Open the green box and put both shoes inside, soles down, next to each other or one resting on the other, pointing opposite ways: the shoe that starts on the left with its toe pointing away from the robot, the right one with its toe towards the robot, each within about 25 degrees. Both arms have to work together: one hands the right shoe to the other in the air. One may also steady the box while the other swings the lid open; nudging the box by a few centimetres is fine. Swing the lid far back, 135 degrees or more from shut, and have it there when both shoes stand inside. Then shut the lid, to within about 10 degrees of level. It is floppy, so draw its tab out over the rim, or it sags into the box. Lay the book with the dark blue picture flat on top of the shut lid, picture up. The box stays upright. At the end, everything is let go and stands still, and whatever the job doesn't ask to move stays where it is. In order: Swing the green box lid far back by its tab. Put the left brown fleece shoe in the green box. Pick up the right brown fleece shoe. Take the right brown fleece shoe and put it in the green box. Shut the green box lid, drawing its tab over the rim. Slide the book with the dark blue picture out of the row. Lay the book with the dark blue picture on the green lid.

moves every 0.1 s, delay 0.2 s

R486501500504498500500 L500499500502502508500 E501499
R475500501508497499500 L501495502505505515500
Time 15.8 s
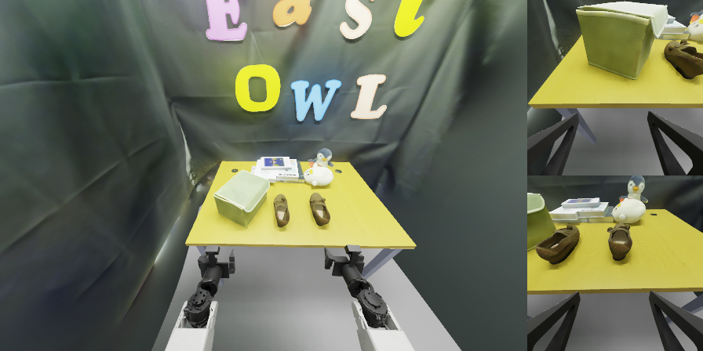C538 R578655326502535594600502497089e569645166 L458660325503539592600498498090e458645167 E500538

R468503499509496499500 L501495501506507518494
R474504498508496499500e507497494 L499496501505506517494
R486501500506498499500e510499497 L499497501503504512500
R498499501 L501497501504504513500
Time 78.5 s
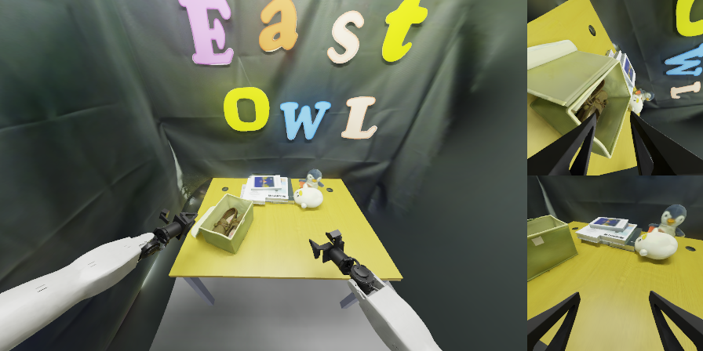C538 R563662344467534588594501535089e616643193 L419651361540540583545413520044e361585224 E500538

R499497500 L422532461494476481500e568611403
L421536457493477483500e569604406
L422536456493479486500e568596412
L424535456493481489500e567587419
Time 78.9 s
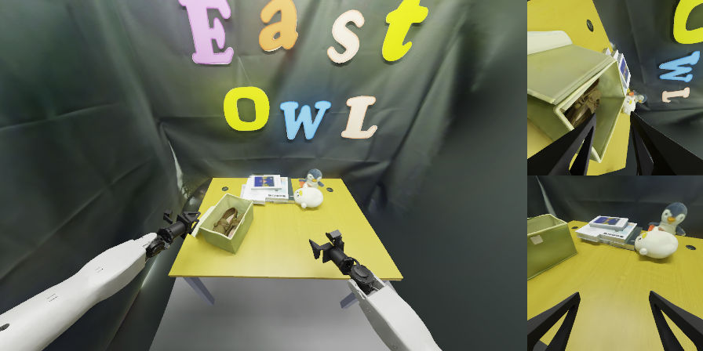C538 R567662338467534588594501535089e619643187 L424650358541536584535409522044e370599213 E500538

L430534458494483492500e564577429
L438532461494485494500e560567440
L447536467493484488500e565567452
L459541474493483483500e571567464
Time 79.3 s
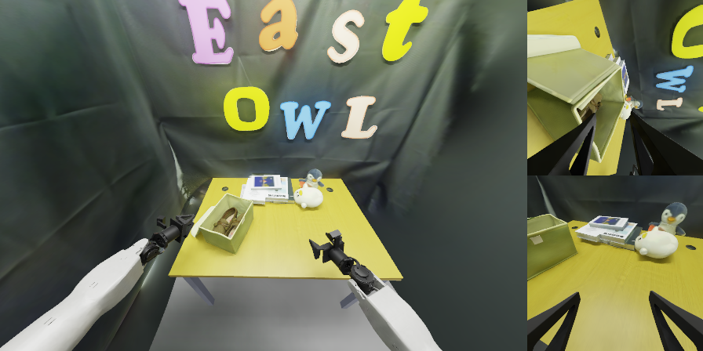C538 R567662338467534588594501535089e619643187 L417653355537535586526407526044e380615203 E500538

L468543481493482478500e575567476
L477544487494481474500e579565486
L483546491494481471500e582563494
L488545496495481469500e584560502
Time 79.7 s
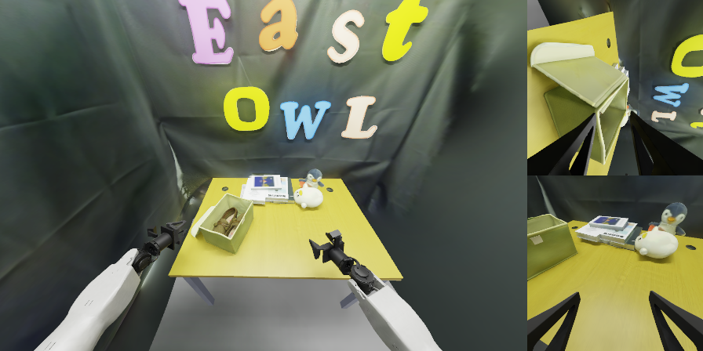C538 R567662338467534588594501535089e619643187 L407659351530535589512406533044e394628195 E500538

L492545499495481468500e586556509
L495542503496481467500e586552516
L499545506496482467500e587547523
L503547507496484468500e588543530
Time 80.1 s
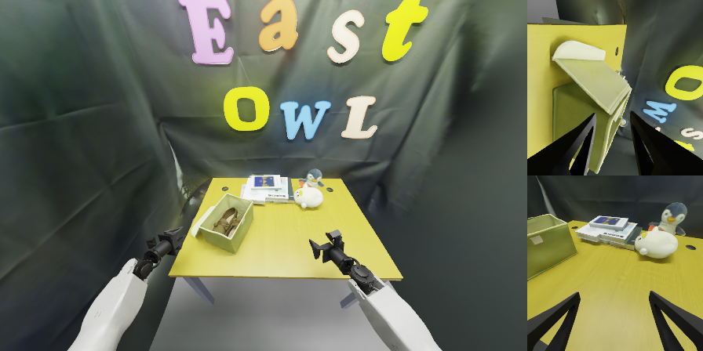C538 R567662338467534588594501535089e619643187 L403669349524534591487408538044e411641194 E500538

L506542507496487473500e580536530
L508538508497490477500e571529532
L510533509498492481500e562523531
L510527509498495485500e551518529
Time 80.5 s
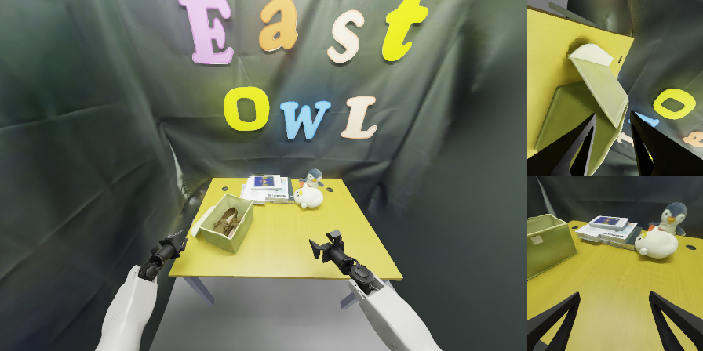C538 R567662338467534588594501535089e619643187 L401678350519533593462416538044e429650199 E500538

L510519508499497489500e540513525
L507510507500498494500
L503506505500499496500
L499507503499499497500e522506518
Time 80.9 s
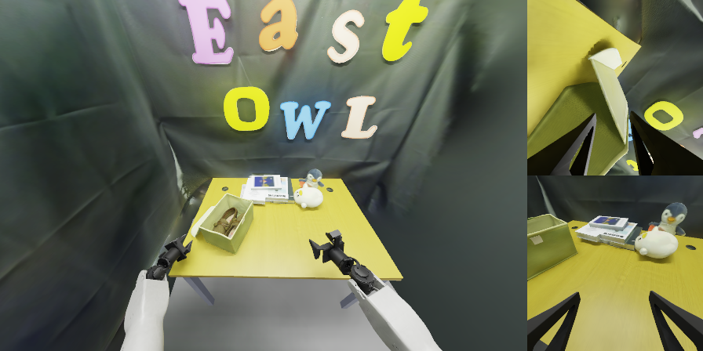C538 R567662338467534588594501535089e619643187 L404687352519532593445425537044e447655209 E500538

L498508503499499497500e529506522
L505506506500498496500
L513505507
L503502502e508504506
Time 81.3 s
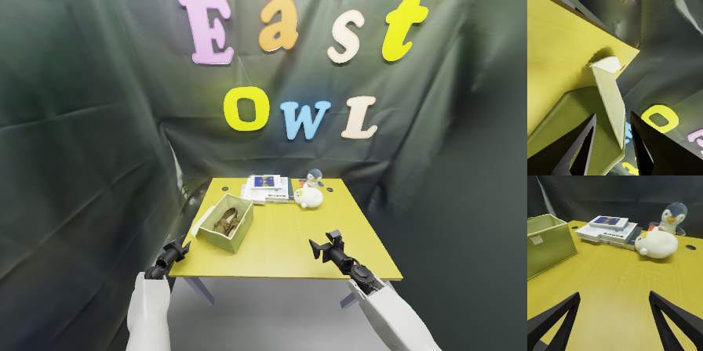C538 R567662338467534588594501535089e619643187 L401689352518532593441428536044e453655214 E500538

L497501500e505504504
L497500501
L501501502
hold
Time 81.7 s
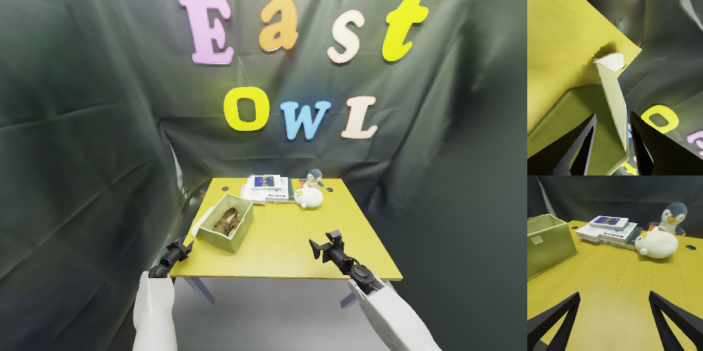C538 R567662338467534588594501535089e619643187 L403690353518532593440429536044e456655216 E500538

hold
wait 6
L504507509
L508513518501500500500
L509510523e514498530
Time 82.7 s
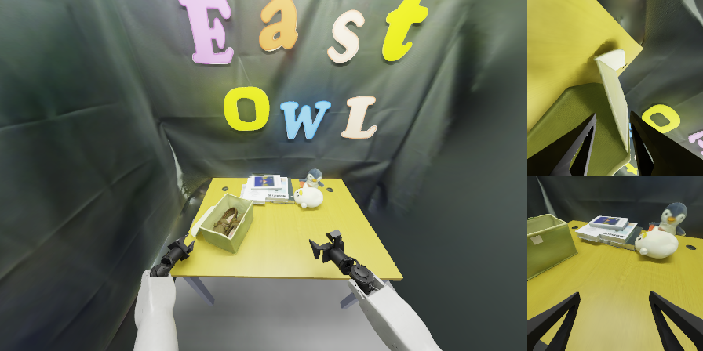C538 R567662338467534588594501535089e619643187 L404691354519532593440429537044e457655218 E500538

L511505523e517497531
L512499525
L514500523
L504500515501500500492
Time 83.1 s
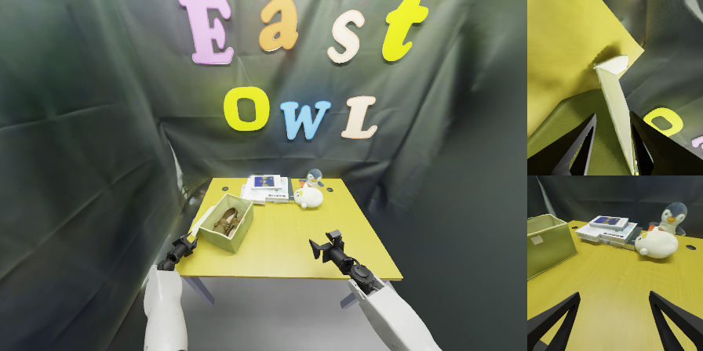C538 R567662338467534588594501535089e619643187 L406694361518532593440428536044e460654226 E500538

L499498511502499500492e506498514
L494497507502497500481e507499511
L494494507503496499486
L496493506503497499483
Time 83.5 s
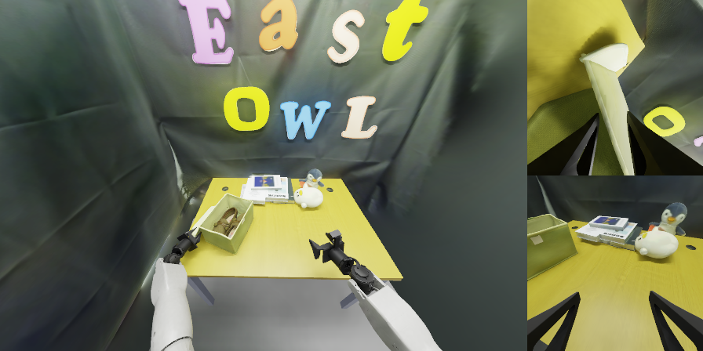C538 R567662338467534588594501535089e619643187 L407693367518530594441427535032e461653231 E500538

L493493505503496499490
L492491505503496500492
L492491505504496500500
L491488505505497505493
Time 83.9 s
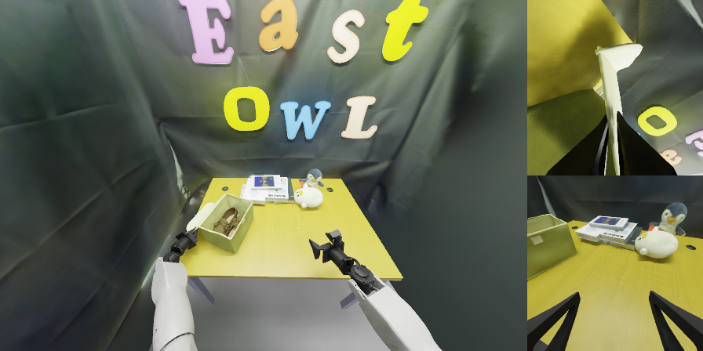C538 R567662338467534588594501535089e619643187 L405691369514526595439427529009e462653233 E500538

L491486505505498509495
L490484504506499513500
L489482503507500517500
L490481502507501519500
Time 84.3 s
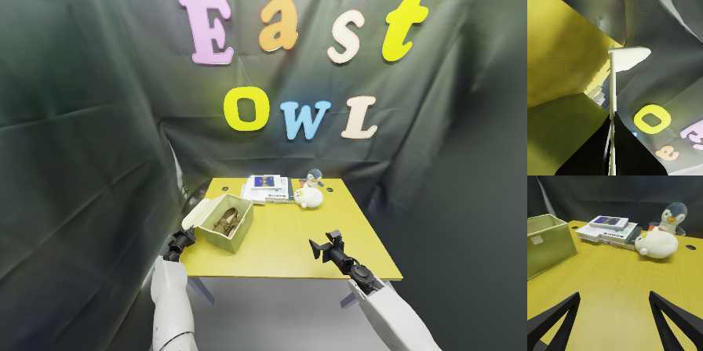C538 R567662338467534588594501535089e619643187 L401687371508521597444420522003e461653233 E500538

L491481502507501519498
L493481501507501519498e479503485
L494481501507501519498e479502485
L494480499507500519498
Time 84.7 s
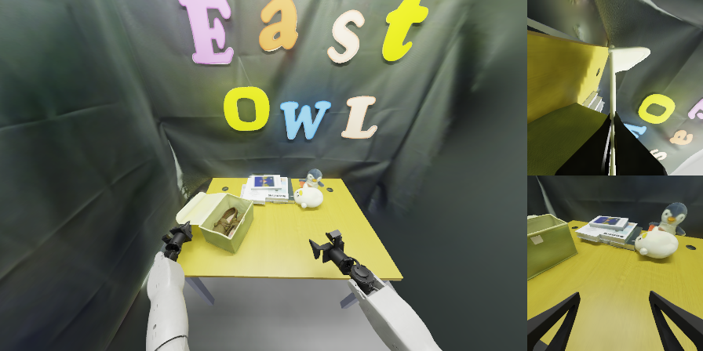C538 R567662338467534588594501535089e619643187 L398679373503512599467406513002e456653231 E500538

L495481499507500519498
L497482498507500519498
L497482498507500519498
L499481497507500519498
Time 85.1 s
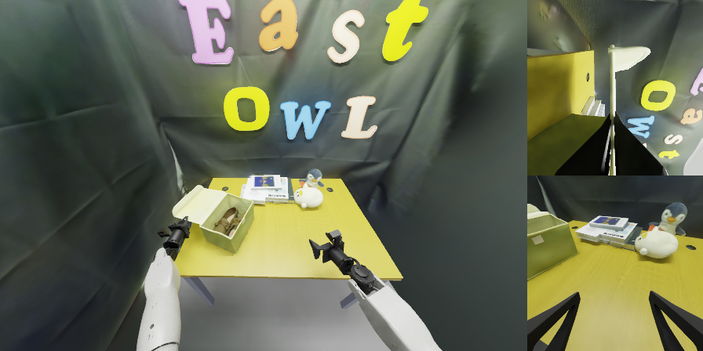C538 R567662338467534588594501535089e619643187 L397671374502502600494400502002e450653227 E500538

L500481497507500519498
L501481496507500519498
L502481496507500519498
L504481495507500519498
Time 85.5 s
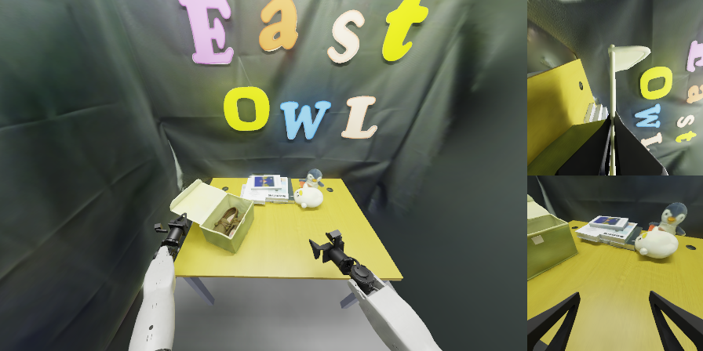C538 R567662338467534588594501535089e619643187 L397663373503492600521403492002e444653223 E500538

L504482495507500519498
L506483495507500519498
L507484494507500520498
L508484494508500520498
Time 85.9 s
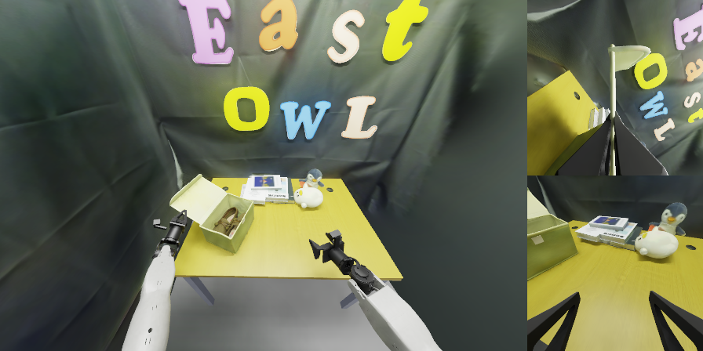C538 R567662338467534588594501535089e619643187 L400655372507483598546413482002e439652220 E500538

L509485493508500519498
L511486493507500519498
L513487493507500519498
L513488492507500519498e495500493
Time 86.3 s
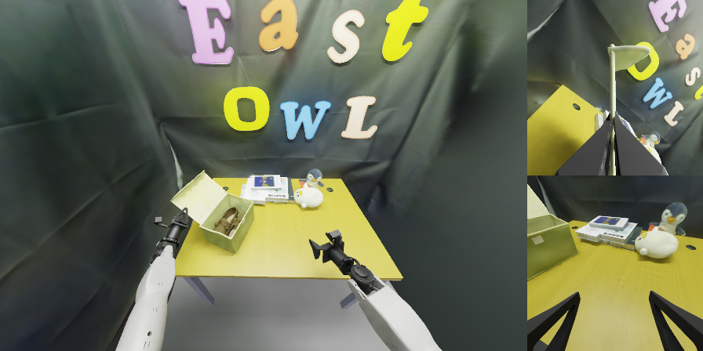C538 R567662338467534588594501535089e619643187 L405649371513475596568431474002e435652217 E500538

L513489492507500519498e495500493
L515492493507500517498
L511494493506500514498
L509495494505500511498
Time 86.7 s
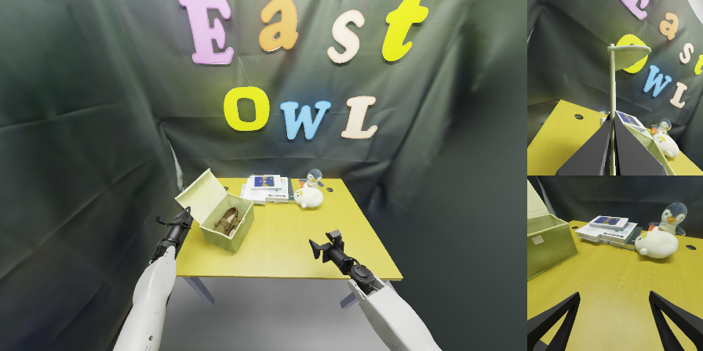C538 R567662338467534588594501535089e619643187 L410645368520471593583455468002e433651214 E500538

L505497496503500507498
L504498496503500506498
L506498496503500507498
L506497495504500507498
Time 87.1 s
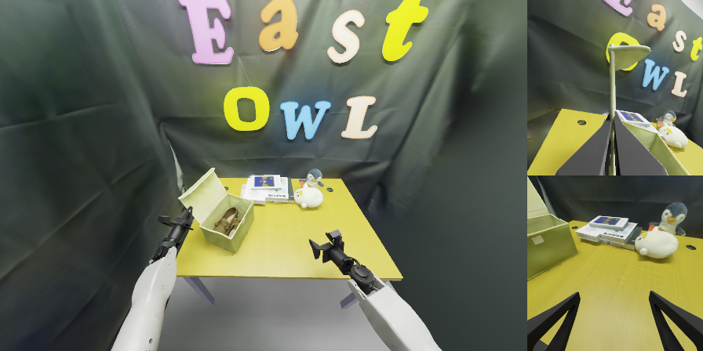C538 R567662338467534588594501535089e619643187 L414643367525469592588468466002e431651213 E500538

L506497495504500507498
L507498496503500507498
L504498496502500505498
L501499497
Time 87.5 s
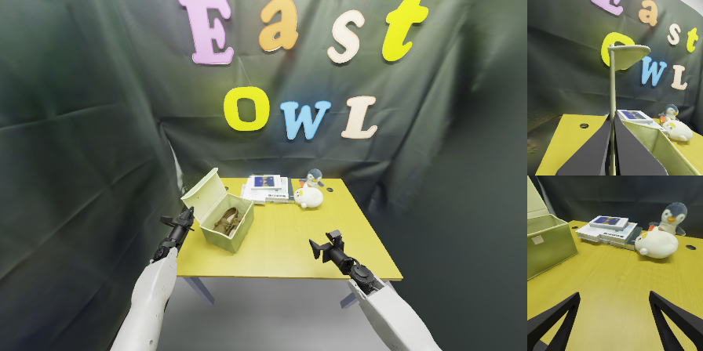C538 R567662338467534588594501535089e619643187 L416642366528468590591479464002e430650212 E500538

L500499498
hold
hold
hold
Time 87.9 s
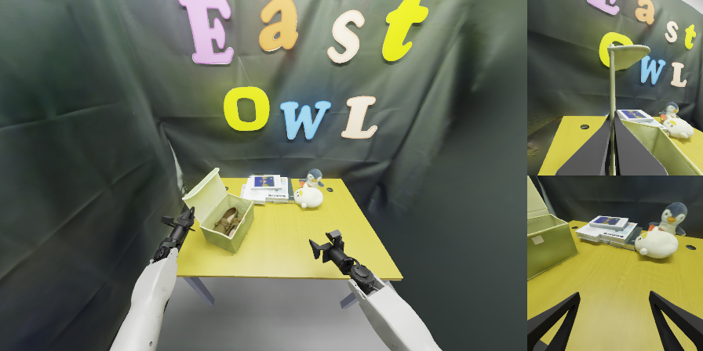C538 R567662338467534588594501535089e619643187 L417642366529468590591482464002e430650212 E500538

hold
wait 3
L508500497504500507498
L515499494507500515498
L518499492508500517498
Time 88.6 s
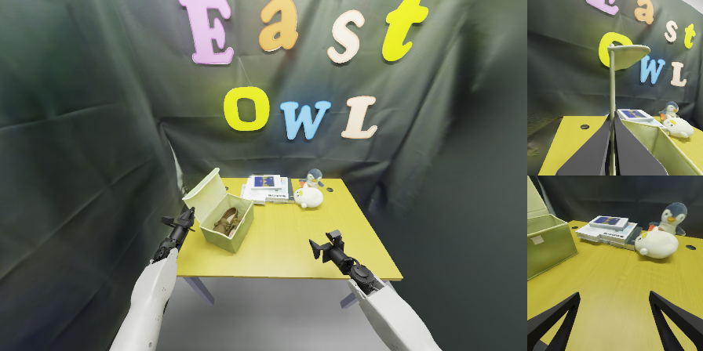C538 R567662338467534588594501535089e619643187 L418642365530467590592484464002e429650211 E500538

L517499493507500517499
L517501493507500517498
L517502493507500517498
L517504493507500517498
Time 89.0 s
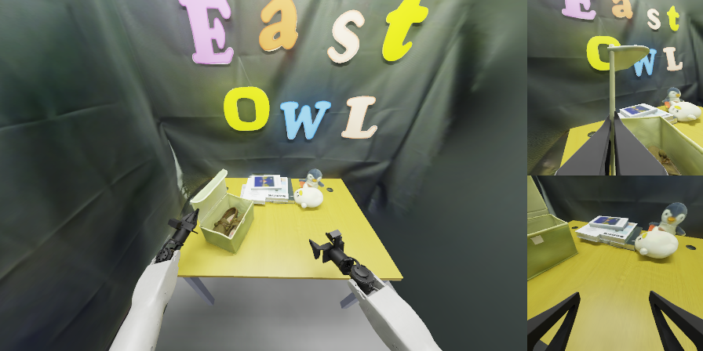C538 R567662338467534588594501535089e619643187 L425641362538467586592512464002e428650210 E500538

L516506493507500517499
L515507493508500517498
L515508494507500517498
L515510495507500517498
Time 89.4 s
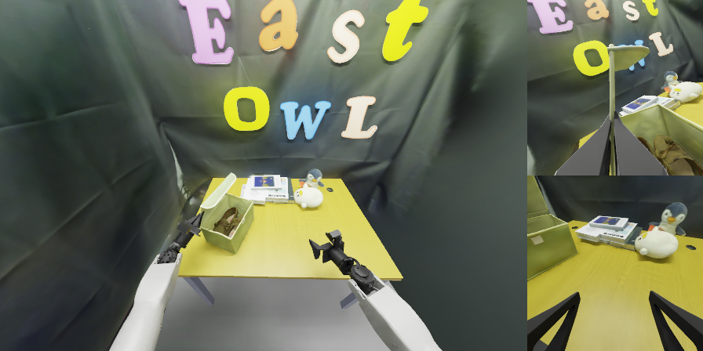C538 R567662338467534588594501535089e619643187 L432643360547469583585539466002e427649208 E500538

L515511495507500516498
L514513495507500516499
L514514495507499516498
L514516495506499516499
